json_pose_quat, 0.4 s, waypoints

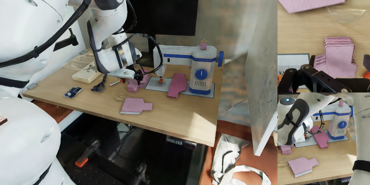R 637 229 49, 23 5 -97, -21 98 0, 88. Camera -14 -303 610, 64 48 -60, 53 -84 -11
{"arm": {"position": [0.637, 0.229, 0.049], "rotation": [0.117, -0.103, 0.988, 0.012], "gripper": 0.088}}

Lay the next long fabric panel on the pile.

{"arm": {"position": [0.649, 0.064, 0.069], "rotation": [0.122, -0.106, 0.987, 0.013]}}
